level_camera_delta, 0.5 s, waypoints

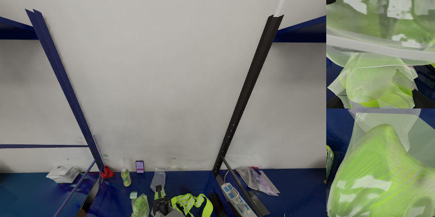R -20 903 314, -11 87 47, 97 0 24, 62. L -19 972 271, 13 8 99, 99 0 -13, 60. Base. Camera 1008, 0 42 91, 100 0 0

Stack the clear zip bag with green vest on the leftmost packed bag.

R492511491499499501493 L500500500500500500497 B500500500
